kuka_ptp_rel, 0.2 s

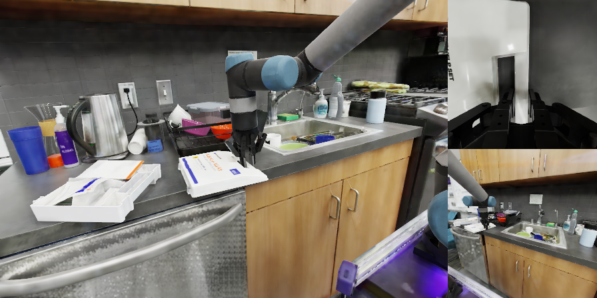R joints -171 -81 116 -124 -93 21, 459 196 23, -1 -5 -100, -21 -98 5, 18. Camera -71 581 280, 82 -47 -31, -51 -86 -6

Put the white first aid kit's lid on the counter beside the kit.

PTP_REL {A1 -0.01, A2 0.03, A3 0.06, A4 -0.05, A5 0.02, A6 -0.02}
GRIP(30.8)
